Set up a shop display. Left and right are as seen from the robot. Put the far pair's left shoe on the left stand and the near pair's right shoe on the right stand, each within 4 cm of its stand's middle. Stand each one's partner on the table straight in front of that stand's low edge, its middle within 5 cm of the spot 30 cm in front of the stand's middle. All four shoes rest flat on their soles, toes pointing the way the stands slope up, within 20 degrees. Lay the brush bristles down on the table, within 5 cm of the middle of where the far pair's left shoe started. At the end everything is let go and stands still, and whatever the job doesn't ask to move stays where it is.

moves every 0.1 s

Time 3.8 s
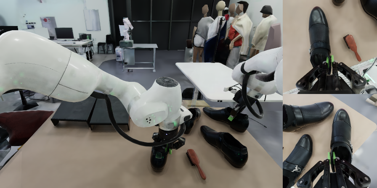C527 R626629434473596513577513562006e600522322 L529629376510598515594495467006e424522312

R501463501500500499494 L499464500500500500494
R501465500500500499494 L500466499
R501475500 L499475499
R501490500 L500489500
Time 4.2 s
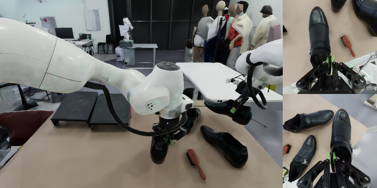C527 R626617434474596513577513562006e601519318 L529617376510598515594495467006e422520309

R501496500 L500495500
hold
hold
R501498501
R501498501
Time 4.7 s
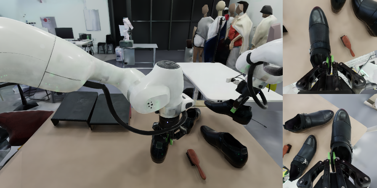C527 R626617434474596513577513562006e601519318 L529617375510598515594495467006e422520309

R500498501
hold
hold
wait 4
R494487499500502500494 L500485500
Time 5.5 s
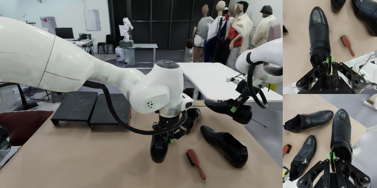C527 R626616434474596513578513562006e601519317 L529616375510598515594495467006e421519308

R489473498 L500469500
R472465493500503500494 L490459498500499500494
R460470490499505501494 L480462496499497500494
R451481489500506500494 L466478495499495500494
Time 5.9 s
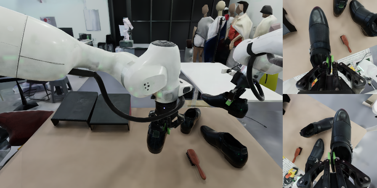C527 R612603431474596514581514557006e601515308 L523601374510598515595495470006e417515301

R451485490501506499494 L458488494500495500494
R451489488501507499494 L454499492500495500494
R449491488500507500494 L456501493500494499494
R449494489500508500494 L456504494500493499494
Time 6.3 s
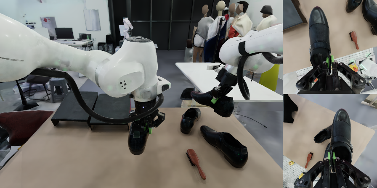C527 R591598426476596517586514548006e601511298 L505600371508599515598495479006e408511287

R450496490500508499494 L456506494501494500494
R449497489501508499494 L456509493501494500494
R448498489501508500494 L458511493500493499494
R449500489501509500494 L459516494500493499494
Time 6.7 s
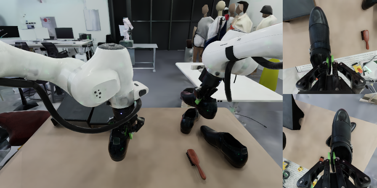C527 R568596421478596519592513537006e600510293 L486604368506599516599495489006e401510274

R449501490500509499494 L460518494501494499494
R448502490500508499494 L464523494501494499494
R448504490500508500494 L466527495500494499494
R450508491501509500494 L473533497500495500494
